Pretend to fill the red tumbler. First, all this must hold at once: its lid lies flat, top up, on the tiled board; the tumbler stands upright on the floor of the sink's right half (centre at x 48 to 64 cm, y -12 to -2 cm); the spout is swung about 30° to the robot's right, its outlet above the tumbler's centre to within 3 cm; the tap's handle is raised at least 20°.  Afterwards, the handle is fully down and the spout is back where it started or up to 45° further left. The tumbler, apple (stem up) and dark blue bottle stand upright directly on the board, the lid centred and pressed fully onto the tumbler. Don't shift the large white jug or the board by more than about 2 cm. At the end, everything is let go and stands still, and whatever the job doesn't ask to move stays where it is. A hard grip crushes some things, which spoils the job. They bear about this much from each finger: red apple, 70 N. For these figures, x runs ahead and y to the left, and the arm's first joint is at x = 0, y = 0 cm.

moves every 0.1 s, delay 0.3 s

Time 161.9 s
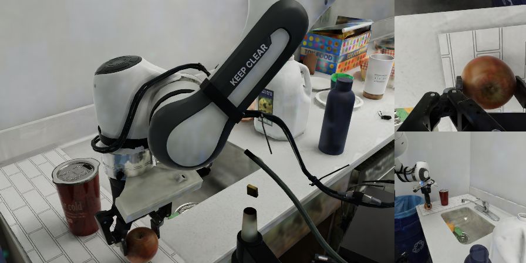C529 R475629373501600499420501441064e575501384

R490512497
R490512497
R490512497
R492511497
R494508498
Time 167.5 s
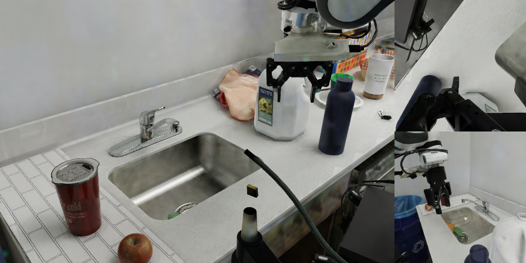C529 R561585445508598517402504518070e651487367

R559473556504513501500
R556473555504513500500
R548480550503510500500
R541487545502508499500
R526499533501504499500
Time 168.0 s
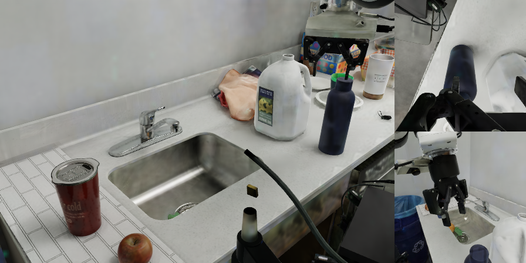C529 R584577462510597521408501539070e655490360

R513509525
R503509520
R498507517
R497503516
R498501515
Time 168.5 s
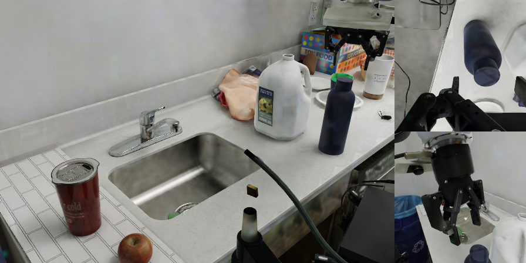C529 R600574472513597522414500551070e654490357

R498499515
R499499513
R500498510
R499498507
R499498504
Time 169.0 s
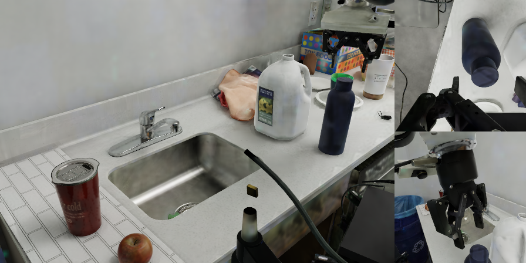C529 R599577475513597522414500550070e652489359

R499498501
hold
R499499498
R500500497
R500500497
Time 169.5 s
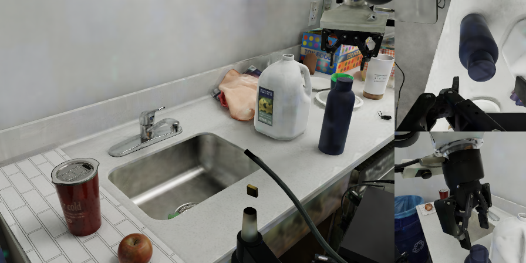C529 R600576477513597523413500549070e651488361

R500500497
R500500497
R500500497
R500500497
R500500497
R501507499
R502514500
R503521502
R503526505
R504529508
R505530510
R505528510
R505526510
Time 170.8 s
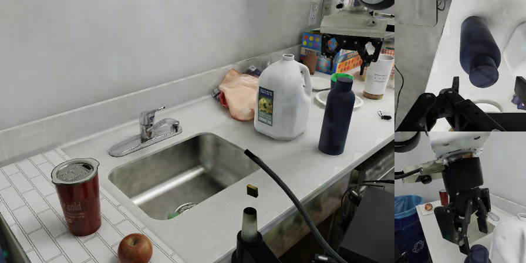C529 R600580477512597522413500549070e650488362

R504518508
R503512506
R502507505
R501505504
R502504504
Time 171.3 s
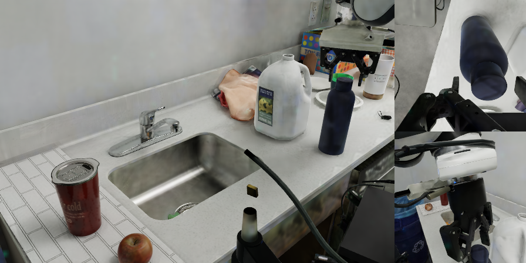C529 R601588479513597521413501549070e648486365

R502505504
R502505503
R501504502
R500502501
hold
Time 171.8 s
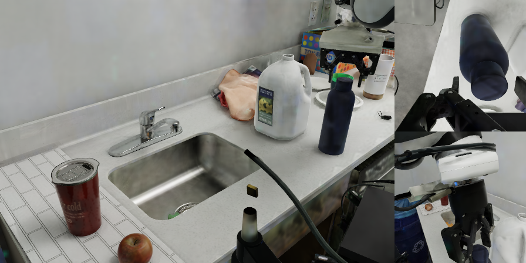C529 R601589479513597522413500549070e647486366

hold
hold
hold
R499499500500501500460
R499499500500501500460
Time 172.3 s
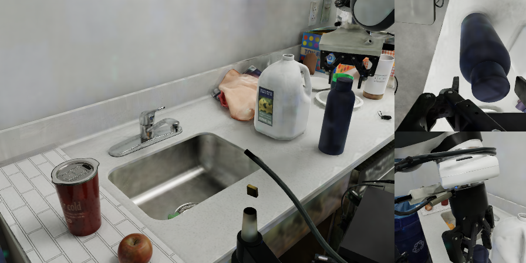C529 R602590480513597522413500549070e647486366

R499499500500500500460
R499499500500500500460
R499499500500500500460
R499499499500500500460
R499499499500500500460
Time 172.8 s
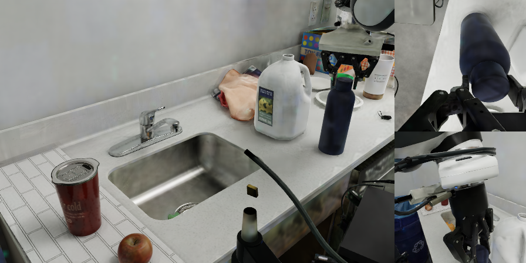C529 R602590480513597522413500550046e647486366

R499499499500500500460
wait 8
R499488497
R498477495
R491457484500498500490
R484439475500496501490
R469440456500490502490
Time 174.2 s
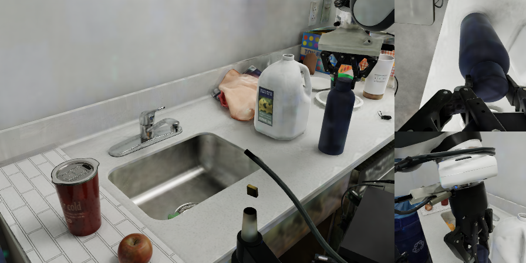C529 R601589480513597523413500550042e647486365

R459448442500485502490
R453463430499480502490
R451474425499477502490
R451482423499475501490
R452485423499475501490
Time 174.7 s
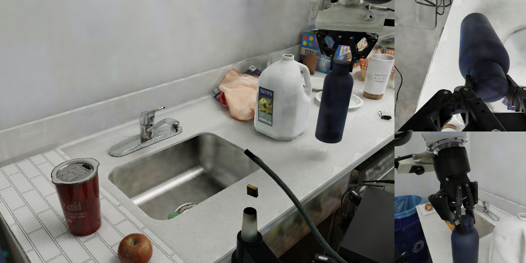C529 R591573468513596524410501543042e654490357

R453485424498475501490
R453485425498475501490
R453484426498475501490
R452484427498475500490
R451482428498475500490
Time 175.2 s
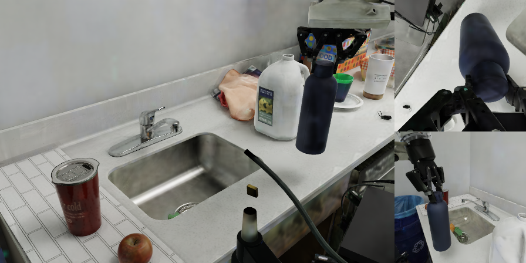C529 R570566441505596527401501517042e664496353

R449480428498475500490
R447479429498475499490
R445479429497475498490
R442480429497475497490
R440481429497475497490
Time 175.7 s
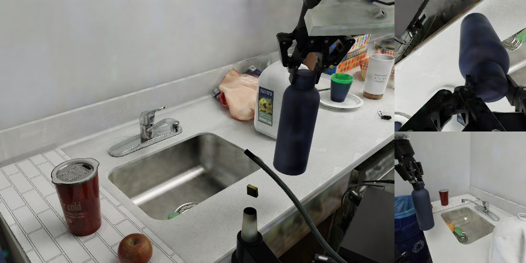C529 R553563416496596528400499491042e669498356

R435482431497475497490
R431483433497474497490
R422486440496474498490
R415488445496473498490
R408492456496473498490
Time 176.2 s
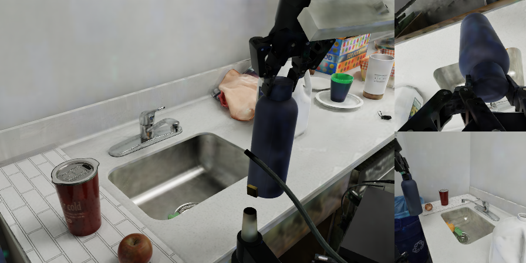C529 R533557387488596527408500460042e660491362

R402495466497473497490
R397498479498473498490
R393501488498474498490
R391502495498475498490
R390503499499475498490
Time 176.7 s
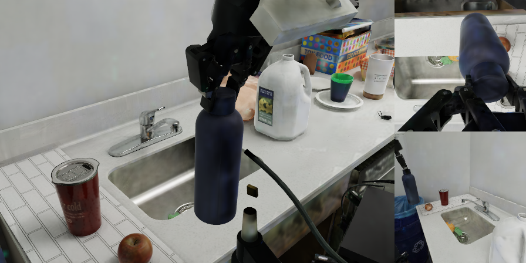C529 R506554369482596521425500434042e637484368

R392506500499476499490
R395509500498477500490
R407519500498479500490
R418528500499482500490
R436536500499485500490
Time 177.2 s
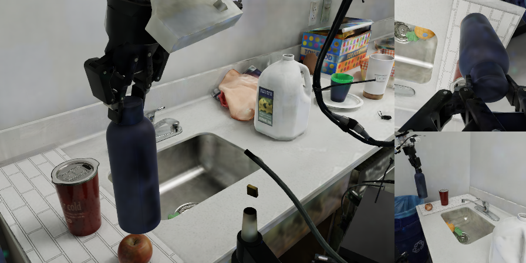C529 R473557367478596515447501415042e606485377

R450541499499488501490
R464539499500491501490
R475536501501494502490
R482526502501495502490
R487518503501496502490
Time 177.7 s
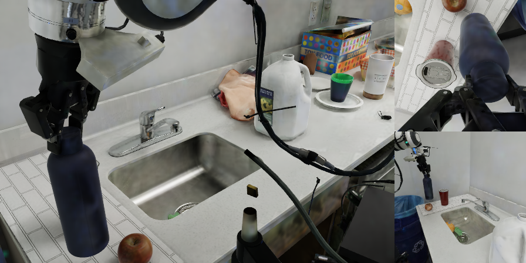C529 R451571367478597509461500408042e583495383

R490513505501497502490
R492510506502497502490
R493510507502498502490
R494510507502498502490
R495510507502498502490
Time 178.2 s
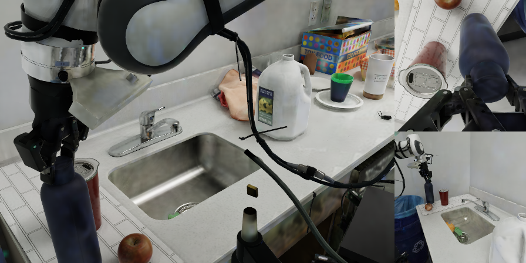C529 R447582366478597507464499407042e577499385

R495510507502498502490
R495508507502498502490
R495506506502499503490
R495505506502499503490
R495504506502499502490
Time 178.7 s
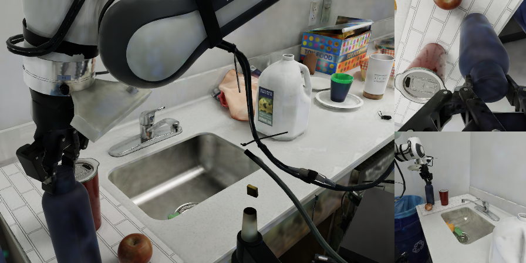C529 R446587366478597508465499406042e576500385

R496504507
R496504507
R496504507
R496504507
R496503507
R497503506
R499503505
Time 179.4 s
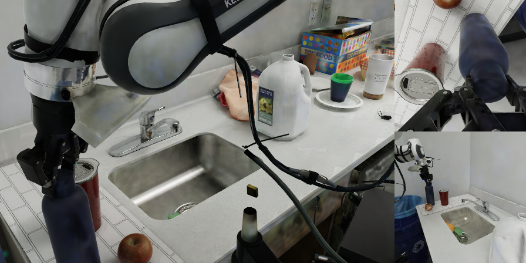C529 R446588366477597508466499406042e576501385

R500503503
R501503502
R502503502
R502503501
R502503501
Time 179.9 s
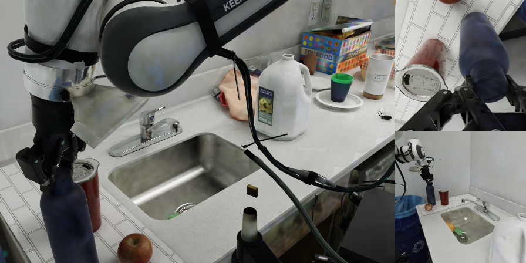C529 R445588367476597509466500406042e576501385

R502503501
R502503501
R502503501
R502503501
R502503501
R502503501500499500540
R502503501500499500540
R502503501500499500540
R500500500499500500539
R499495498499500501530
R497493496499500501521
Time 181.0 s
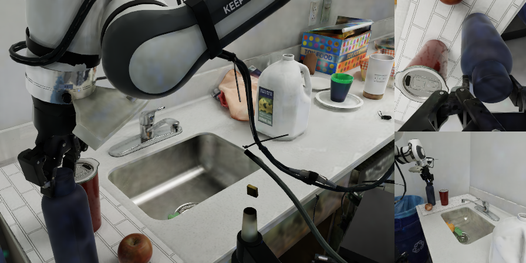C529 R445589368476597509466501406053e576501385

R497492496499500501512
R498493497
R499493497
R499494497
R500495498
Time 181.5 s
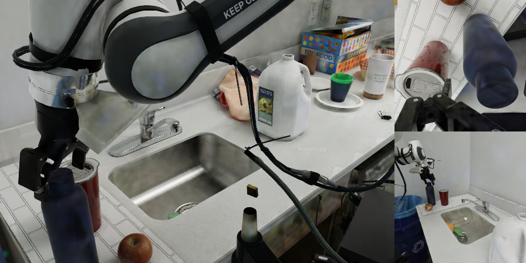C529 R446591368476597509466501406088e576501385

R500498500
R501500500
R502501501
R502501501
R502501501
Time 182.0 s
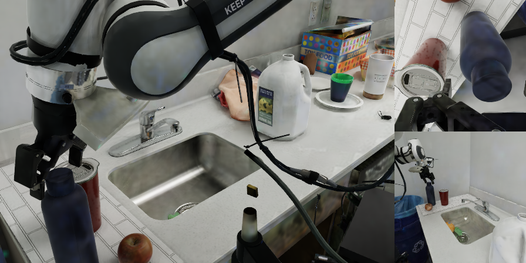C529 R445589367475596509466500406088e576500385

hold
R504489499
R506478498
R513459499
R519445502
R525446510
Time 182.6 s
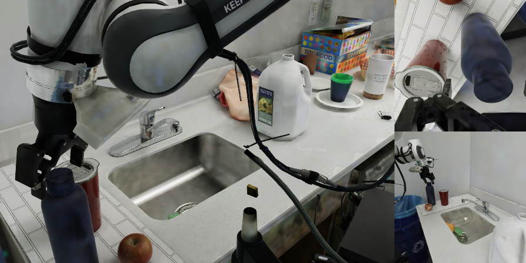C529 R445588367476597509466500406088e577500385

R530452518
R528468520
R526482520
R519495513
R513502508
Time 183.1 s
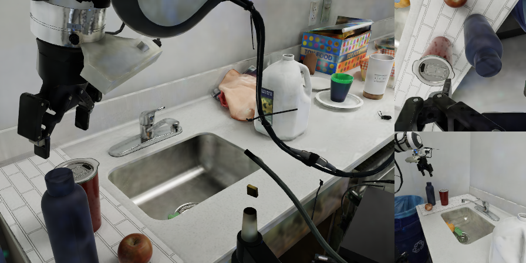C529 R451570369476597508466499406088e584495383

R509505504
R507505502
R505503502
R505502502
R504501502
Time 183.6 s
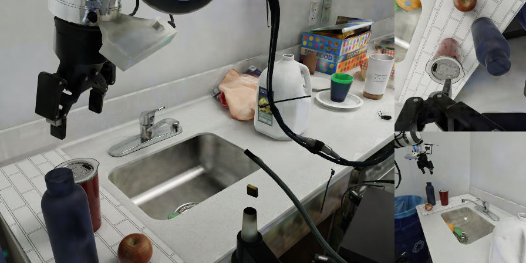C529 R455566372476597508466500406088e590491383

R502500502
hold
hold
R498501499
R498501499
